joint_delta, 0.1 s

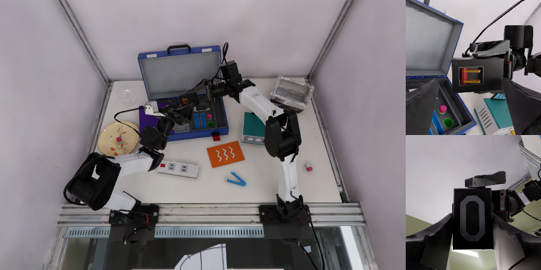R joints 25 125 108 -19 -66 93, 393 63 262, -8 97 -24, -56 -24 -79, 46. L joints -31 84 29 71 -9 -31, 365 97 260, 89 -35 29, -46 -70 54, 84. Camera -179 -3 962, 50 3 -86, 0 -100 -3

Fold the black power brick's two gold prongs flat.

R500500500500500500454 L499508513519500502499
